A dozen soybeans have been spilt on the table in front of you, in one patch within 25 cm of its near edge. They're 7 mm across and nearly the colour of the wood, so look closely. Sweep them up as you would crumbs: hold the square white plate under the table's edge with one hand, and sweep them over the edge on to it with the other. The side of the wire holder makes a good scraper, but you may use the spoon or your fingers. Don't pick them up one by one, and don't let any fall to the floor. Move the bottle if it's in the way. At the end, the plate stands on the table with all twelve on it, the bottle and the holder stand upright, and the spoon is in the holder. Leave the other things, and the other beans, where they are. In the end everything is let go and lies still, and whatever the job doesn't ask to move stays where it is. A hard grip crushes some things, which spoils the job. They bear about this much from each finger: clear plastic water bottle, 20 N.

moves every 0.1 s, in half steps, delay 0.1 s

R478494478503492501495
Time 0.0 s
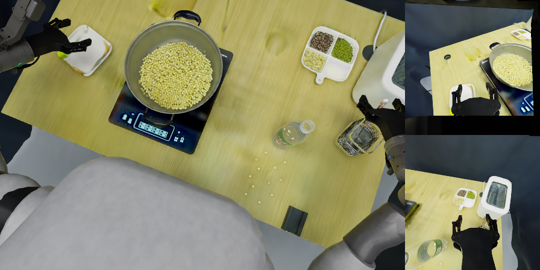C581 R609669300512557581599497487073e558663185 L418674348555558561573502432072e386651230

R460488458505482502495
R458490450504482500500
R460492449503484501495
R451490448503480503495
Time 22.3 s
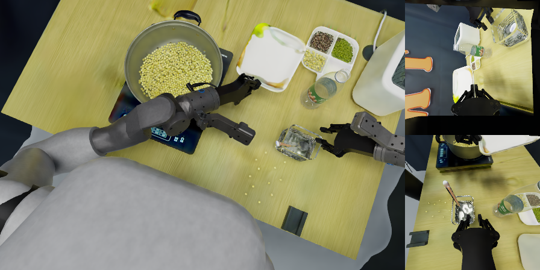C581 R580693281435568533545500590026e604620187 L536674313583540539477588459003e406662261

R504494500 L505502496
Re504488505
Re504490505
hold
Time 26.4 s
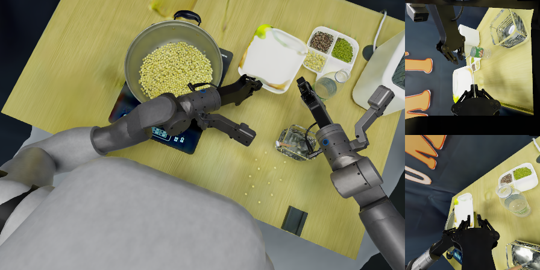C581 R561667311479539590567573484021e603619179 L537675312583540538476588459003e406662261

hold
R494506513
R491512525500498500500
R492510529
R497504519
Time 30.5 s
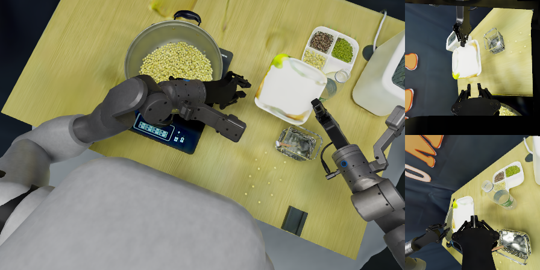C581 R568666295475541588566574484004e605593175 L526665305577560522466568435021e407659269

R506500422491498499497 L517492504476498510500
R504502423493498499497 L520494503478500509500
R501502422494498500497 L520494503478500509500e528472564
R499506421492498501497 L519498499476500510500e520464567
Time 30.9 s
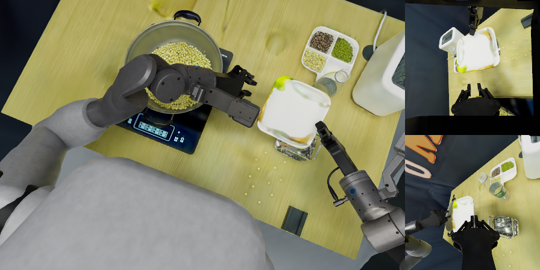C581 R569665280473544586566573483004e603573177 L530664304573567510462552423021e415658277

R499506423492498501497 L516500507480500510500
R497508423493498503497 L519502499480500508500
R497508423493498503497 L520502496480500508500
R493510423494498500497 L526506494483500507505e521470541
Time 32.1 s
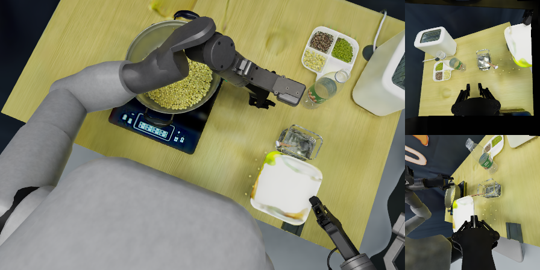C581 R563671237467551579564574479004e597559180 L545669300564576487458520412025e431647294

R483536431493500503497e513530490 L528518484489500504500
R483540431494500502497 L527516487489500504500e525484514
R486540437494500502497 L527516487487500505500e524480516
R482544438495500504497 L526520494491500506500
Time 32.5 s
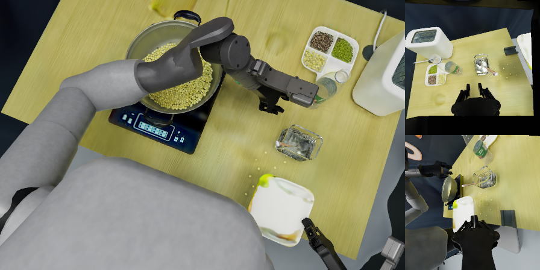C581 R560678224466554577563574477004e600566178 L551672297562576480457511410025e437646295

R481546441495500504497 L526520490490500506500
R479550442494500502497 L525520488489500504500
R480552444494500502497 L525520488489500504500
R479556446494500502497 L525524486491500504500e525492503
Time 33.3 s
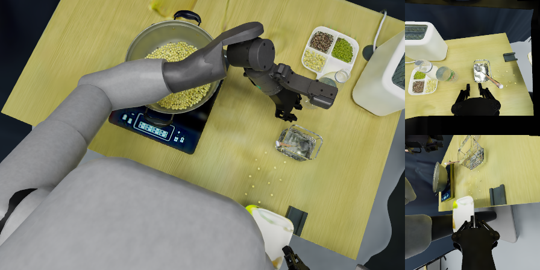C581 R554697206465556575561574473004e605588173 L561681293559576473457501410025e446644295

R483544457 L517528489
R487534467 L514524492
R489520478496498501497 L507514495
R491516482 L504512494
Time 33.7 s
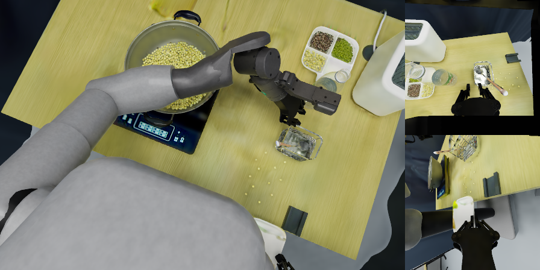C581 R551705199464557574561574472004e604597171 L564685291559576472457500410025e449645293

R493516481 L505512496
R492516480 L506514493e503494503
R493514481 L505512496e502492506
R494512485 L503510501
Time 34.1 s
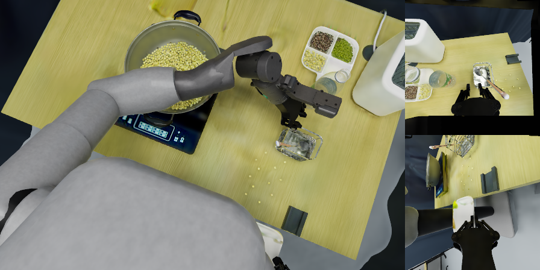C581 R550708196464558573561574471004e604600171 L566687290559576472457500410025e450646293

R495510487496500501497 L501508502
R493508488 L502506499
R495510487 L503506497
R495510487 L503508497
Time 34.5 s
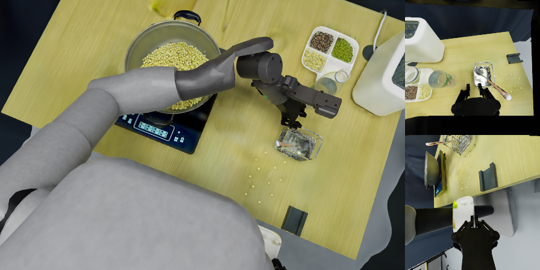C581 R549710195464559573560574470004e603602170 L566688290559576472457500410025e450645293

R496506491 L503506497
R495502493 L501504497
R498500494
R498500494
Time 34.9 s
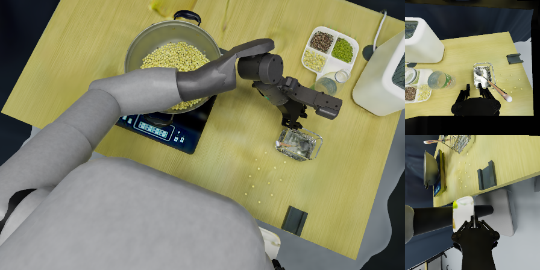C581 R549711194464559572560574470004e603603170 L567689290559576472457500410025e451645293

R498500494
R498500494
R499500496
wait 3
R497524499496500501497 L512518493
R497548499493500503497 L526536485500502500500
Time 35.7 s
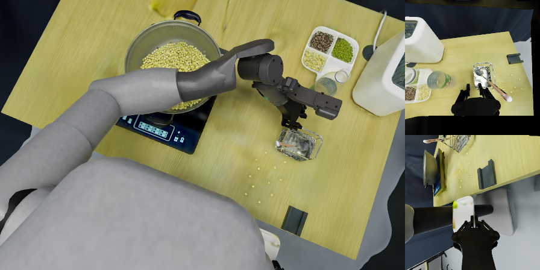C581 R548712193463560571560574469004e603605170 L568690290559576473457501410025e452646292

R501560502493500503497 L530546479
R501560504494500502497 L531546481501502502500
R501560504494500502497 L523534487
R500558504494500502497 L513520490
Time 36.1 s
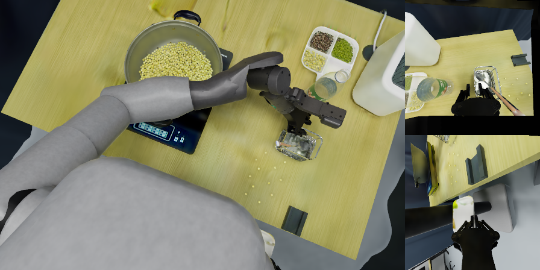C581 R548724192461563568558574465004e601611169 L574698285558577472456500410025e457647289

R507544519496500501497 L507514497
R513528532496500501497 L509514494e509492505
R519512542 L507508495498502501486e504490509
R520502544 L501504504500502500486
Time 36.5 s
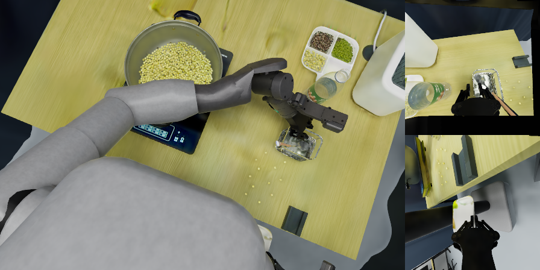C581 R549731196461564566557573462004e600615170 L575701284557577471456500410022e459646289

R519496542 L500500504500500500478
R517496536 L498500501500500500486
R512498530 L498500501500500500495
R510498524
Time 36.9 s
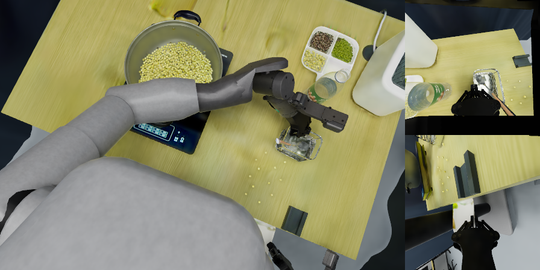C581 R552730203461564566557573462004e601613171 L575701285557577471455500411002e459645289

R509498522 Le498490512
R509498518 Le496488512
R509498516
R509500516
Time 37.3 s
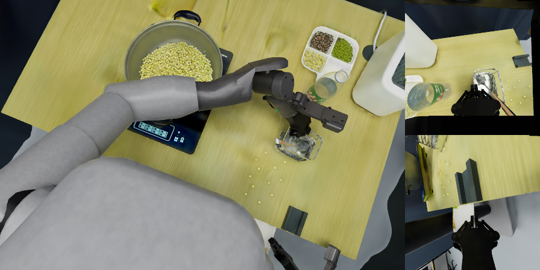C581 R553730205461564566557573462004e602612171 L575701285557577471455500411002e459645290

R507500517
R504498511 L500504500
R502498506 L500506500
R503500503 L500506500
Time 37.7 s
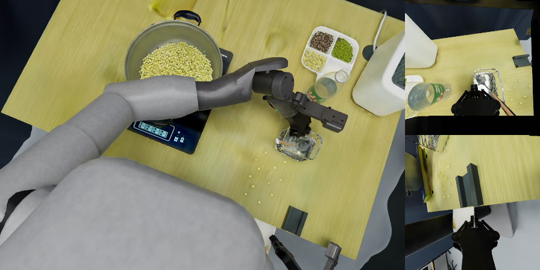C581 R553730207461564566557573463004e602612172 L575701285558576471455500411002e459644291

R503500503 L500506500e503492507
R501500504 L500506500e503492507
R501500504 L496506501
L497506503
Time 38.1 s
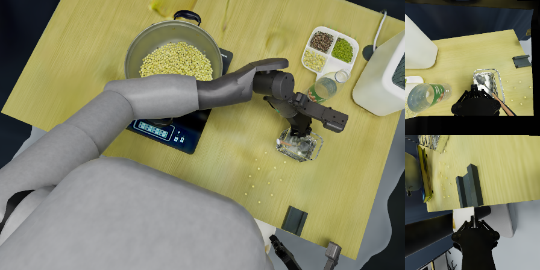C581 R554730207461564566557573463004e602612172 L576701284558576471455500411002e459644291

L497506503
L496504501
L496504501
L496504501
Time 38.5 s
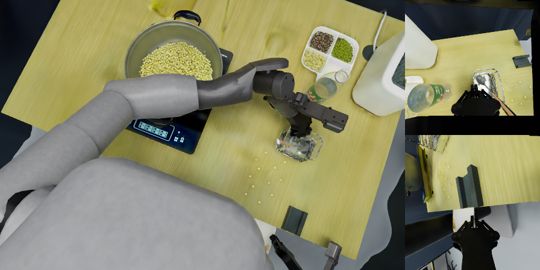C581 R554730207461564566557573463004e602612172 L576701284558576471455500411002e459643291

L496504501
L496504501
L496504501
L496504501
L499498503
L499494503
L497494497
L496494491
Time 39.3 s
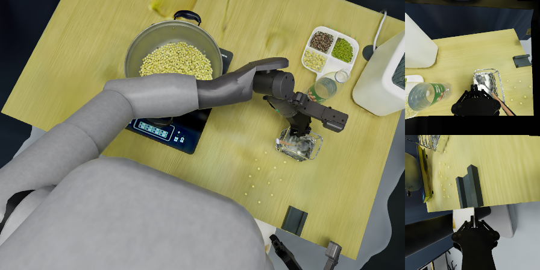C581 R554730207461564566557573463004e602612172 L575701285557577472456500410002e459643291

L497494488
L501494491
L503494492
L504494494
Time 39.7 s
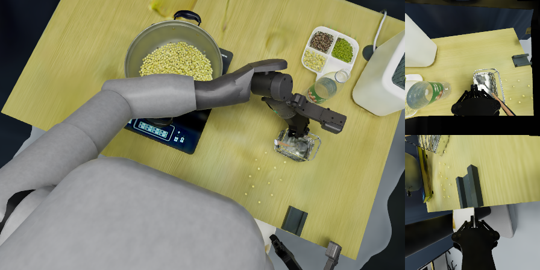C581 R554730207461564566557573463004e602612172 L574701284557577472456500410002e458644292

L504494494
L504494494
L504494494
L505494496
L503496497
L503496497
L504496499
L502496499
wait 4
L492500486
L486500469
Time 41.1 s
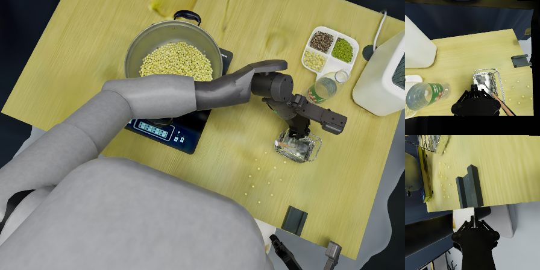C581 R554730207461564566557573463004e602612172 L574700283557577471455500411002e457644291

L481502458
L481502458
L480502461
L480502461
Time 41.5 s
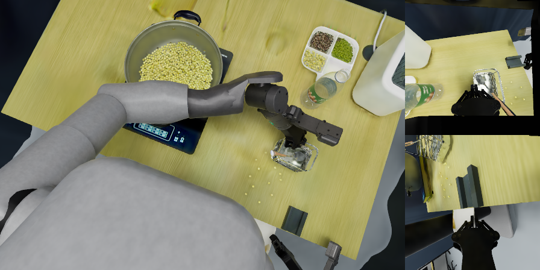C581 R554730207461564566557573463004e602612172 L570700275558577471455500411002e453648290

L479502459
L479502459
L479504459
L480504461
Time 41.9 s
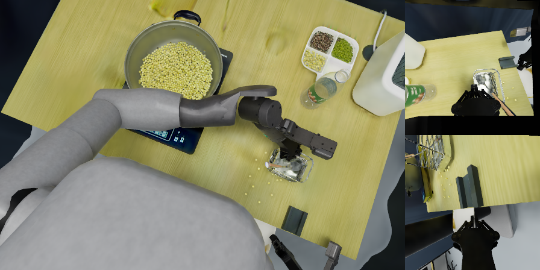C581 R554730207461564566557573463004e602612172 L567700267558576471455500410002e449651287

L479506457
L477506459
L477506459
L477506459
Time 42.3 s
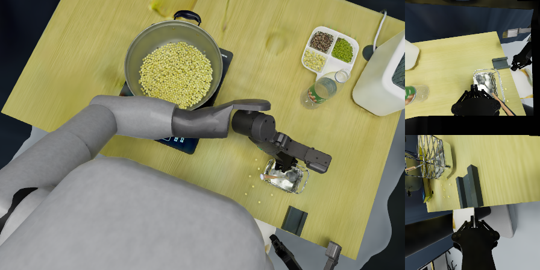C581 R554730207461564566557573463004e602612172 L563699260558576471455500410002e446654285

L477508458e484508493
L479506457e484508493
L477506459
L477508458
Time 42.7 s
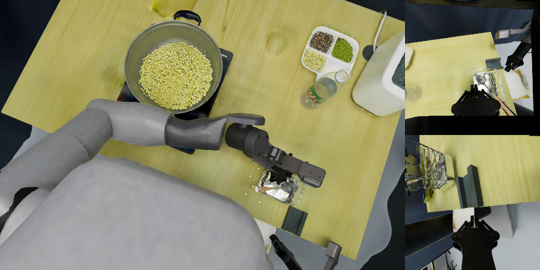C581 R554730207461564566557573463004e602612172 L559699252558576471455500410002e444656283

L477508459
L477506459
L479506463
L480508465
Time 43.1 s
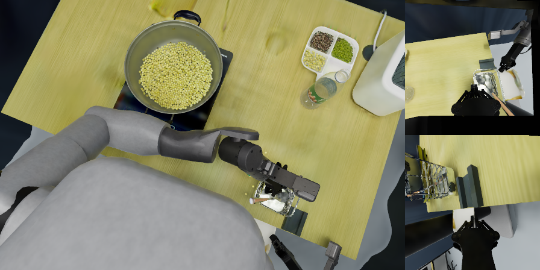C581 R554730207461564566557573463004e602612172 L556699244558576471455500411002e441659279

L483508472
L483508474
L485508478
L485508478e493502499
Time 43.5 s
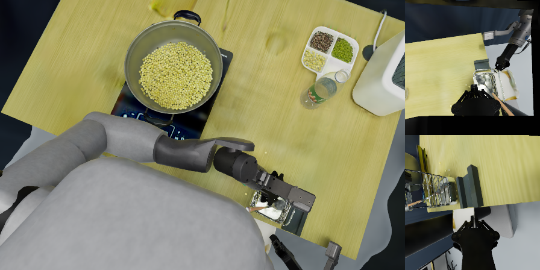C581 R554730207461564566557573463004e602612172 L554699240558576471455500411002e440660277

L486506480e494500500
L485508478
L486506480
L485506478
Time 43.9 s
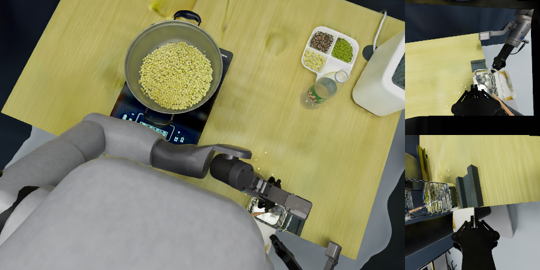C581 R554730207461564566557573463004e602612172 L552699236558576471455500411002e439661276

L491484493
L497460508
L509460539
L516476562
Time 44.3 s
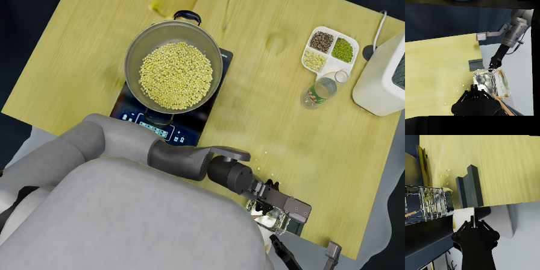C581 R554730207461564566557573463004e602612172 L551694237557576470455499411002e439660278

L512494573
R493500503 L510498574
R485500506 L512500573e496464549
R481498507 L513500575502496499498e497462546
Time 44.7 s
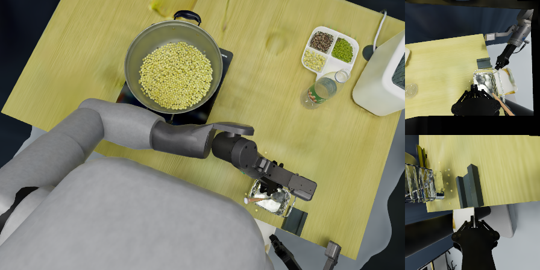C581 R553730208461564566557573463004e602612172 L553693249557576470455499411002e439655285

R481500507 L512502579
R481500507 L510504578
R480500508 L510502574
R480498508 L510500574
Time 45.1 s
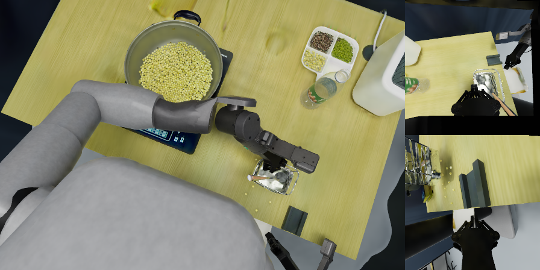C581 R549730209461564566557573463004e602613172 L555693265558576471456500410002e439648293

R479500506 L511500575
R481500506 L511502575
R479500506 L511502575
R481498507 L509502572
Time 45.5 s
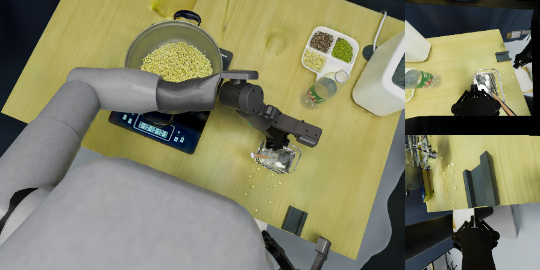C581 R546730211461564566557573463004e602614172 L558693278558576471456500410002e440642298

R481498507 L509502565
R486500503 L505502545
R486500503 L504512531
R486500503 L504520522
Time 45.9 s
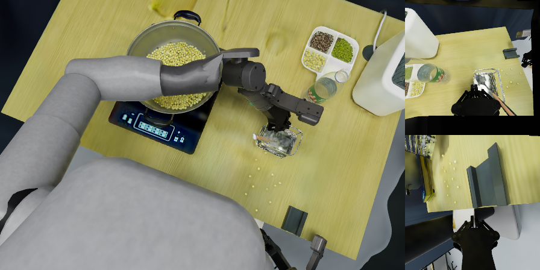C581 R544730212461564566557573463004e601615172 L559693288558576472456500410002e441639300

R484500504 L502524521
R486500503 L502518516
R488498503 L501514514
R493498503 L500508506
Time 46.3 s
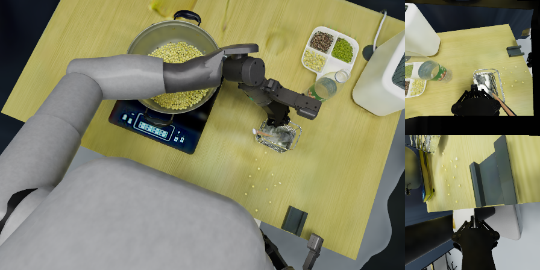C581 R541730213461564566557573463004e601616172 L559697292558576472456500410002e442639300

R496500501 L501510502
L502512499
L500514500
L499514498
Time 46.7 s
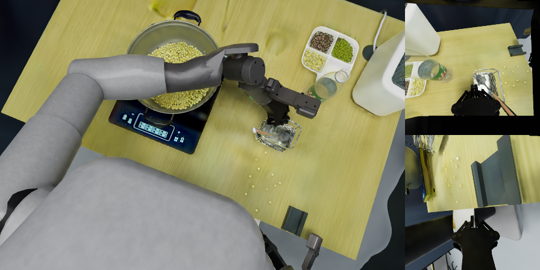C581 R541730213461564566557573463004e601616172 L559699292558576472456500410002e442639300

L500516500
L500512500
L500506500
hold
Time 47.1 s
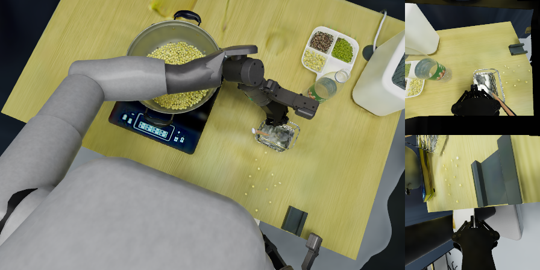C581 R541730213461564566557573463004e601616172 L559700292558576472456500410002e442640300

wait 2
L488504487
L478504477
L474504467
L476502467
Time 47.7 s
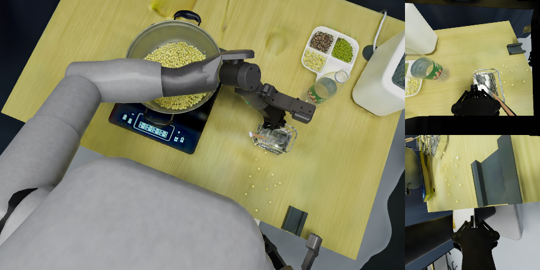C581 R541730213461564566557573463004e601616172 L556701289558576472456500410002e439641299

L479500463
L479500463
L481500462
L481500462
